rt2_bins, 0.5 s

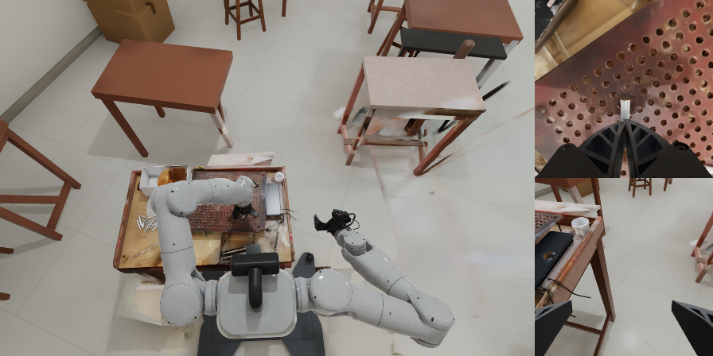R 356 -309 145, 78 22 -59, 26 -97 -2, 89. L 395 59 89, 0 0 -100, 58 82 0, 5. Camera -82 -21 1334, 47 -2 -88, -4 -100 1

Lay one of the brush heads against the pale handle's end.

0 128 128 128 128 128 128 2 81 119 132 129 129 72 255
